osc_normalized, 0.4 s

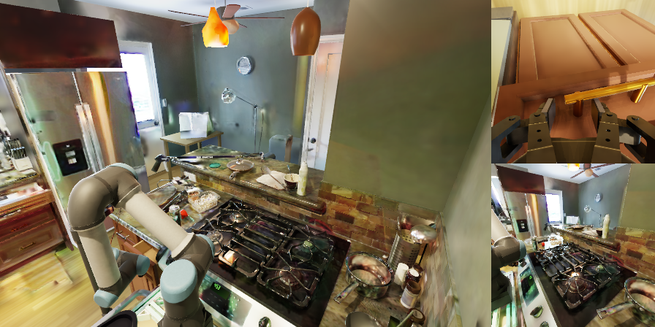R 96 475 83, 49 23 -84, -1 97 26, 41. Camera -321 -493 1070, 75 53 -39, 57 -82 0

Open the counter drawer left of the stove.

[-0.037, 0.000, 0.334, 0.017, 0.235, 0.051, 0.05]
